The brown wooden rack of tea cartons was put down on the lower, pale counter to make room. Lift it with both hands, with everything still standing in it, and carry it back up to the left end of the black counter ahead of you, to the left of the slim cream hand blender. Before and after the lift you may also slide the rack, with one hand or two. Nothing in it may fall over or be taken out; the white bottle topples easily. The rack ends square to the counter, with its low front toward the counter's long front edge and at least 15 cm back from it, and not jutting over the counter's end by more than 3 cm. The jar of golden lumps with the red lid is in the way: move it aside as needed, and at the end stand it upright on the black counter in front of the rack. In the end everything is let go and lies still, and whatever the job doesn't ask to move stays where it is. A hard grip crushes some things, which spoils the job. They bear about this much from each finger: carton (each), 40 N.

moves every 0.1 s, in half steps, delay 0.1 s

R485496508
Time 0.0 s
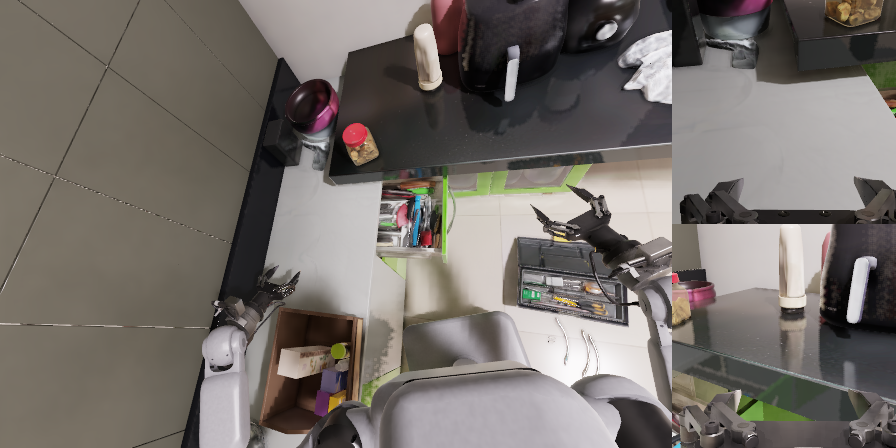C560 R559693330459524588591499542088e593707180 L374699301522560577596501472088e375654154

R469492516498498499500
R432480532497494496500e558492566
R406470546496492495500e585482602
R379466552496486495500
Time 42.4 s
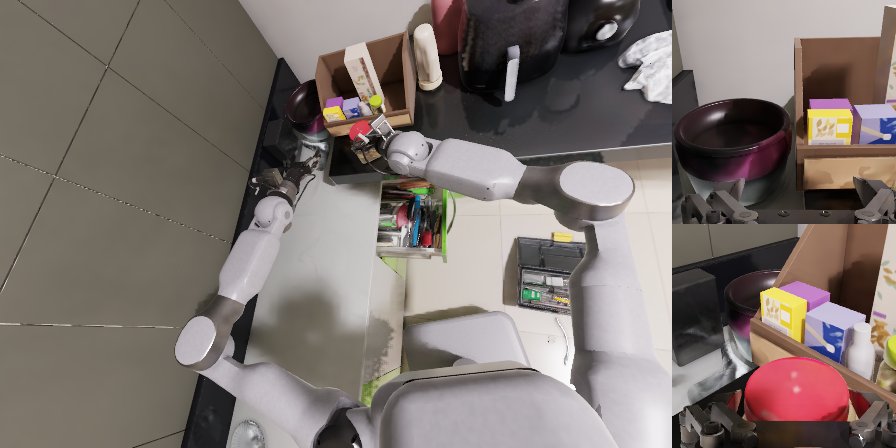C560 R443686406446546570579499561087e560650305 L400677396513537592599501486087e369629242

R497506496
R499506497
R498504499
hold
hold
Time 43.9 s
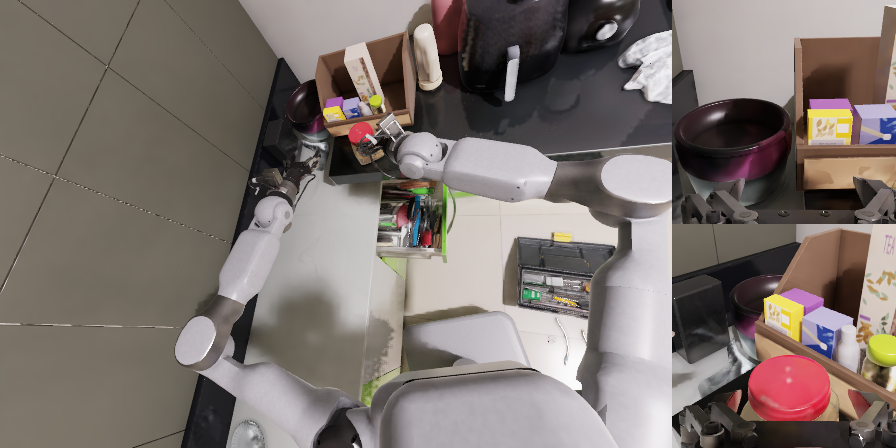C560 R454672391446547570579500561087e576642301 L400677396513537592599501486087e369629242

R537446445
R525460464e536462483
R513484484e516470490
R510490498
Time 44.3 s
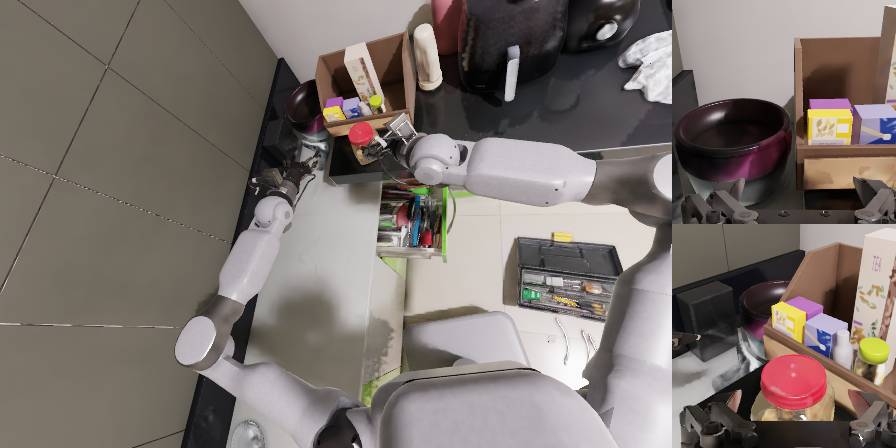C560 R458665385445546570578500562087e582637299 L400677396513537592599501486087e369629242

R505500503
R505500503
R505500503
R505500503
R505500503
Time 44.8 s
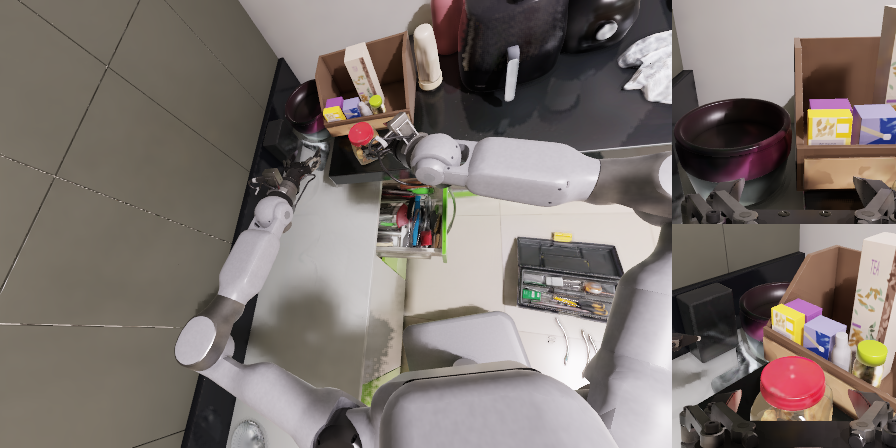C560 R458666385445546570579500562087e583636298 L400677396513537592599501486087e369629242

R504498502
hold
hold
hold
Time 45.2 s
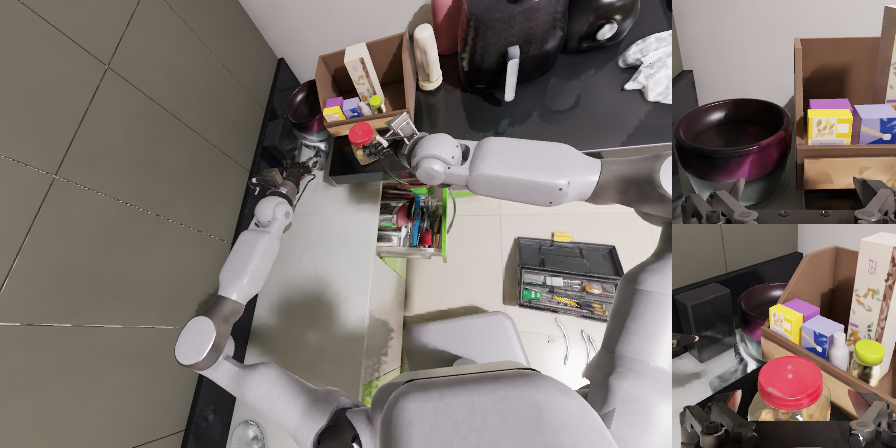C560 R459666385446546570579499562087e583636298 L400677396513537592599501486087e369629242

hold
hold
hold
hold
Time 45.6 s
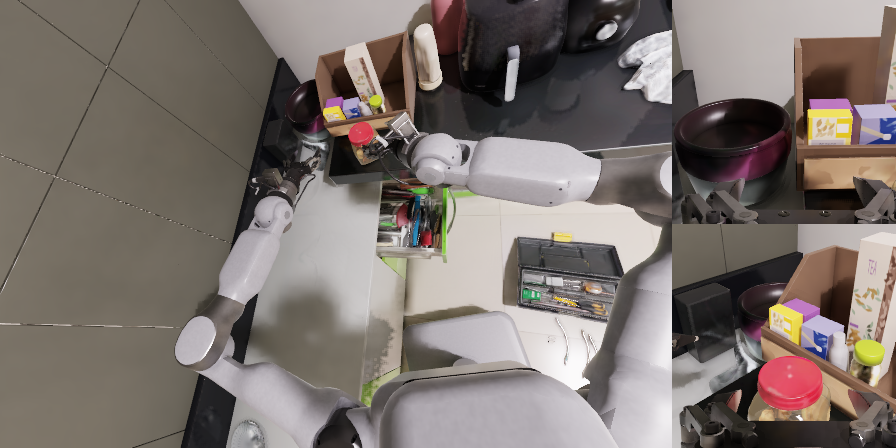C560 R459666385446546570579499562087e583636298 L400677396513537592599501486087e369629242

hold
hold
hold
hold
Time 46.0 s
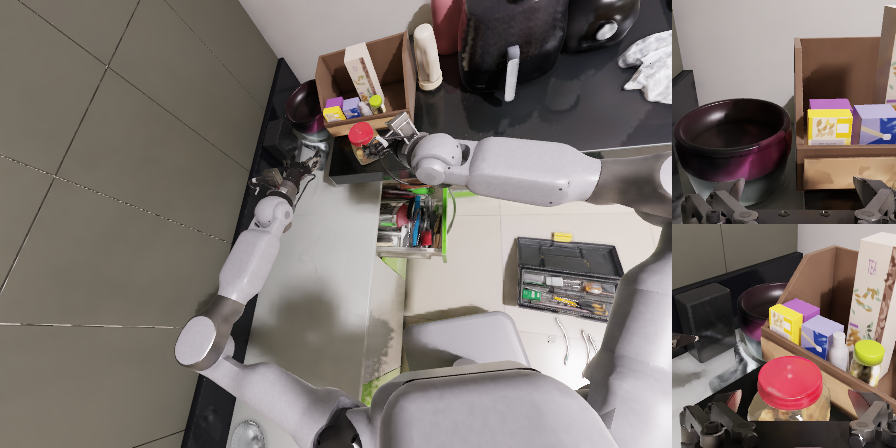C560 R459666385446546570579499562087e583636298 L400677396513537592599501486087e369629242

hold
hold
hold
hold
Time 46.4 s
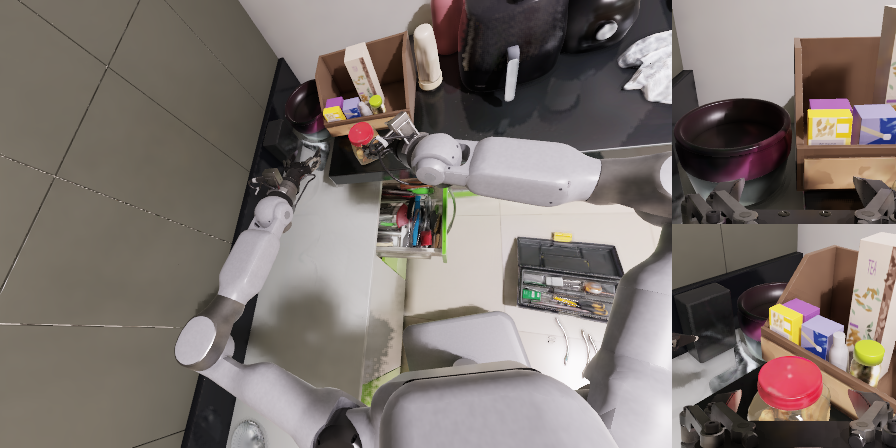C560 R459666385446546570579499562087e583636298 L400677396513537592599501486087e369629242

done
